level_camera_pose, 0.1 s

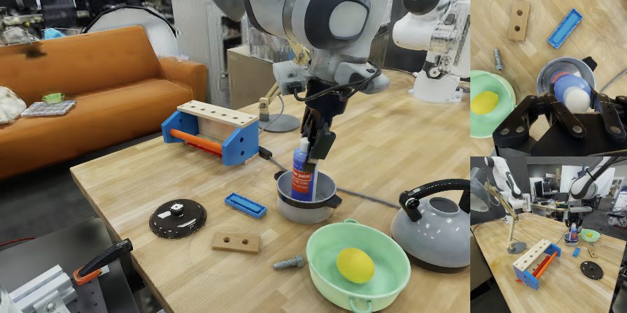R 127 329 552, -22 98 0, 1 0 100, 50. Camera 451, -2 49 87, 100 5 0
R532582388478598500501500600050

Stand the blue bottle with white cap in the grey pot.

R533582389479598500500500600010
